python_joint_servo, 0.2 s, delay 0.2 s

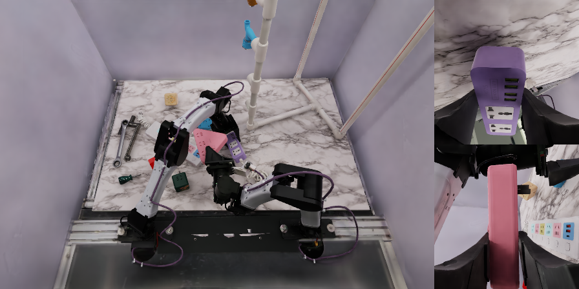R joints 75 110 43 73 75 73, 253 53 166, 100 0 1, 1 -18 -98, 30. L joints -32 144 130 -70 28 -52, 361 -36 54, -17 -43 -89, 35 -87 35, 50. Camera -168 40 952, 50 -1 -87, -1 -100 0
right.servo_j([1.309, 1.913, 0.745, 1.282, 1.306, 1.275])
right.gripper.move(0.030)
left.servo_j([-0.555, 2.518, 2.263, -1.218, 0.483, -0.905])
left.gripper.move(0.050)

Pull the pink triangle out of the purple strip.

right.servo_j([1.315, 1.918, 0.741, 1.342, 1.320, 1.268])
right.gripper.move(0.000)
left.servo_j([-0.532, 2.510, 2.258, -1.215, 0.458, -0.863])
left.gripper.move(0.008)
